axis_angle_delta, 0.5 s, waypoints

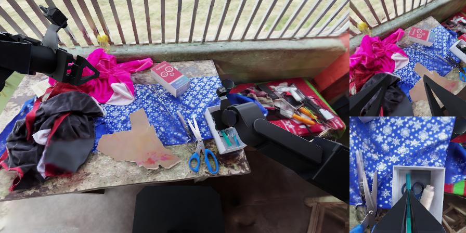R 491 -147 226, 39 12 -91, 29 -96 -1, 4. L 531 272 445, 57 -31 -76, -47 -88 0, 73. Base. Camera 220 23 718, 50 0 -86, 0 -100 0

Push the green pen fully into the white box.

right position: 0.4 -0.1 -0.7; rotation: -0.35 0.90 -0.24 2.1; gripper: 1.9
left position: 0.0 0.1 0.1; rotation: 0.46 -0.87 -0.19 0.3; gripper: 7.4
base: 0.0 0.0 0.0
